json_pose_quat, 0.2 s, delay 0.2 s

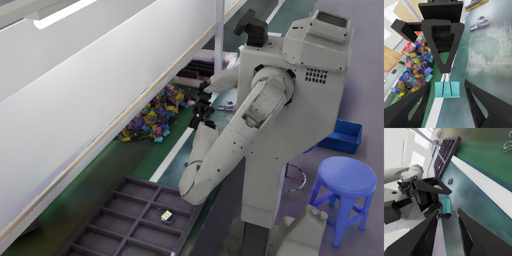R 417 -226 120, -16 92 -35, 50 -23 -83, 40. L 405 -192 108, 50 -73 -47, -84 -29 -45, 69. Camera -234 1477 1304, 31 -76 -56, -93 -38 0
{"right": {"position": [0.417, -0.226, 0.120], "rotation": [0.562, -0.780, -0.261, -0.084], "gripper": 0.040}, "left": {"position": [0.405, -0.192, 0.108], "rotation": [0.112, 0.624, -0.587, 0.504], "gripper": 0.069}}

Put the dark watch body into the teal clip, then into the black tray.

{"right": {"gripper": 0.000}, "left": {"position": [0.386, -0.150, 0.117], "rotation": [0.114, 0.619, -0.594, 0.501], "gripper": 0.070}}
